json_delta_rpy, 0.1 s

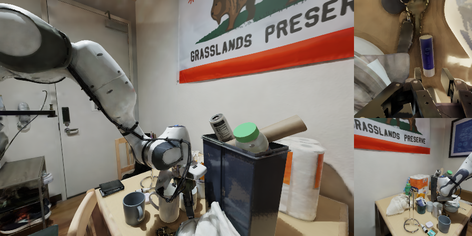R 599 -114 51, 8 -15 -99, 64 76 -6, 34. Camera 248 -463 481, 63 77 -12, 78 -63 0

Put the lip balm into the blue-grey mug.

{"arm": {"position": {"x": 0.5, "y": -0.3, "z": -5.8}, "grip": 0.38}}
